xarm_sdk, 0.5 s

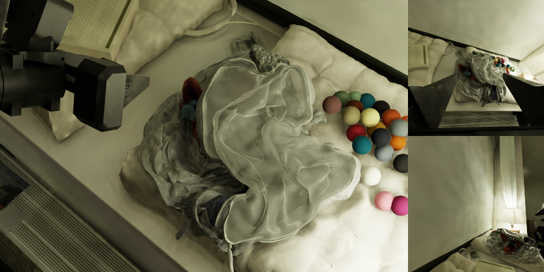R 464 13 276, 86 -1 -50, 17 -93 31, 86. Camera 281 -366 712, 38 46 -80, 77 -64 0
arm.set_servo_cartesian([463.6, 12.6, 275.7, 148.3, -53.8, 36.9])
arm.set_gripper_position(847)

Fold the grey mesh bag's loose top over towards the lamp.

arm.set_servo_cartesian([546.0, 22.0, 217.5, 119.4, -42.3, 66.6])
